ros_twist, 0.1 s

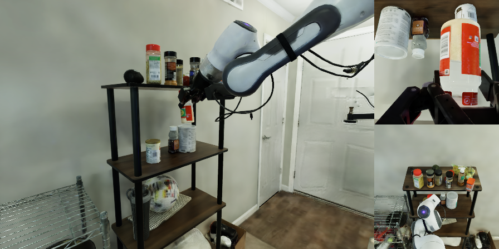R 676 76 270, 75 -2 -66, 1 100 -2, 52. Camera 122 549 308, 75 -65 -16, -65 -76 0

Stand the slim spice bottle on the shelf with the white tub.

twist: {linear: {x: 0.037, y: -0.067, z: -0.102}, angular: {x: -0.01, y: 0.03, z: 0.08}}
gripper: {position: 0.012}
